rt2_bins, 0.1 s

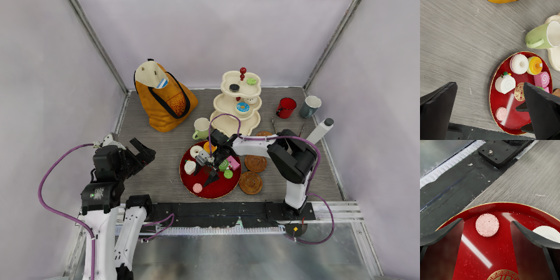R 126 75 91, -65 71 -28, 74 68 0, 60. L 175 289 217, 80 1 -60, 36 -81 47, 86. Camera -116 16 854, 50 2 -87, -1 -100 -2

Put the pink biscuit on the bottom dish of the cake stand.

0 127 130 121 129 127 128 75 128 128 128 128 128 128 0
